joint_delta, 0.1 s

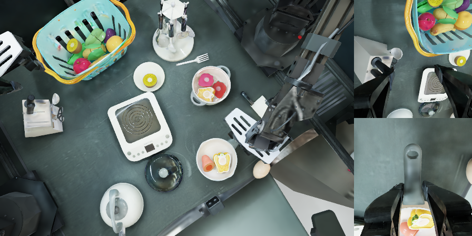R joints 35 10 23 -2 57 -152, -189 -162 61, 1 0 -100, -99 -11 -1, 25. L joints 38 -8 13 1 72 -54, 217 180 219, 13 -19 -97, -2 -98 19, 60. Camera -123 13 716, 13 -10 -99, -58 -81 1

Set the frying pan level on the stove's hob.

R461497491500511490484 L500500500500500500501
